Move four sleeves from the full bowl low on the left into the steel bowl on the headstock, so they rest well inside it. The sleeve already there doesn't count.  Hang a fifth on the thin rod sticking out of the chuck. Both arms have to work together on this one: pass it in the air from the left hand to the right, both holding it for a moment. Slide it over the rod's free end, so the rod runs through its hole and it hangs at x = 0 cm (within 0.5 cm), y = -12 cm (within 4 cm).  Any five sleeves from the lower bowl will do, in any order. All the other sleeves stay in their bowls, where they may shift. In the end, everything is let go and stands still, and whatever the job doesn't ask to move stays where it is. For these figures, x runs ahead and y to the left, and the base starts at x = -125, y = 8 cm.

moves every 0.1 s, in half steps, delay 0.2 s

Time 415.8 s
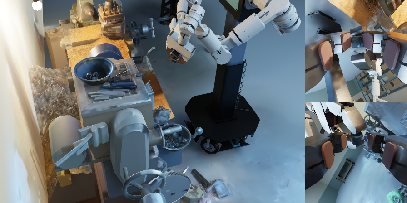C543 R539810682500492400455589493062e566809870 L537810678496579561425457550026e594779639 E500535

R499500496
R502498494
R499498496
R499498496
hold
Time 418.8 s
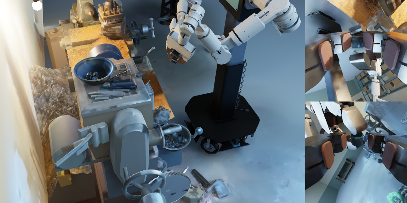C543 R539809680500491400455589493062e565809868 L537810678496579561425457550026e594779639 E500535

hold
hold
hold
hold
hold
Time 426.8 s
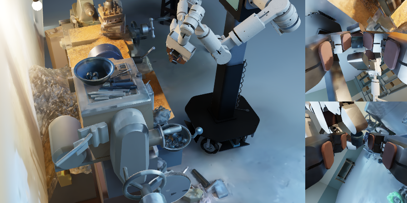C543 R540809679500491400454589493062e566810867 L537810678496579561425457550026e594779639 E500535

hold
hold
hold
hold
hold
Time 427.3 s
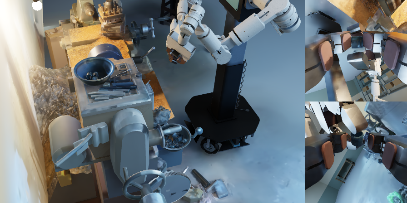C543 R540809679500491400454589493060e566810867 L537810678496579561425457550026e594779639 E500535

hold
hold
hold
hold
hold
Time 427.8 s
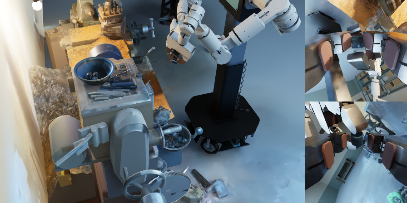C543 R540809679500491400454589493060e566810867 L537810678496579561425457550026e594779639 E500535

hold
hold
hold
hold
hold
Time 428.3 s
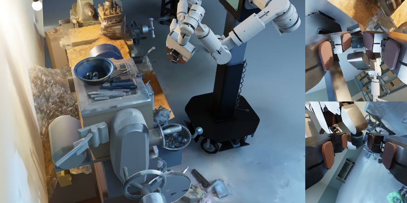C543 R540809679500491400454589493061e566810867 L537810678496579561425457550026e594779639 E500535

hold
hold
hold
hold
hold
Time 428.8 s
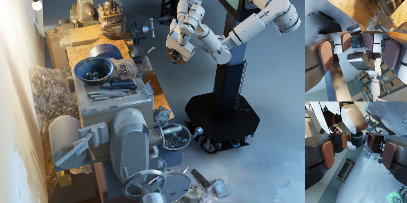C543 R540809679500491400454589493062e566810867 L537810678496579561425457550026e594779639 E500535

hold
hold
hold
hold
hold
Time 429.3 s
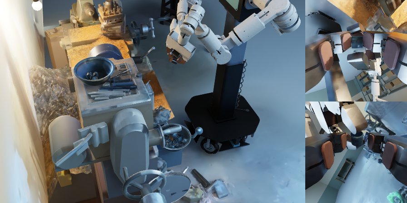C543 R540809679500491400454589493062e566810867 L537810678496579561425457550026e594779639 E500535

hold
hold
R502500501500500500466
R502500499500500500465
R501500496
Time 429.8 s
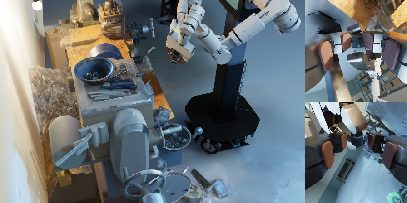C543 R540809679500491400454589493047e566810867 L537810678496579562425457550027e594779639 E500535

R499500496
R501500496
R501500496
hold
hold
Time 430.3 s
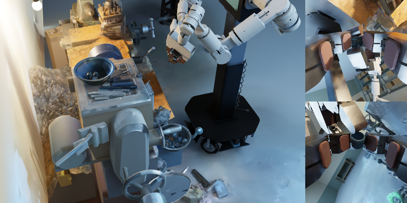C543 R540810678500492400454589493024e566810866 L537810679497579562425457550026e594779640 E500535

hold
hold
hold
hold
hold
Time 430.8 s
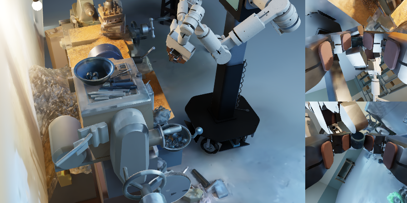C543 R540809678500491400454589492027e566810866 L537810679497579562425457550027e594779640 E500535

hold
hold
hold
hold
hold
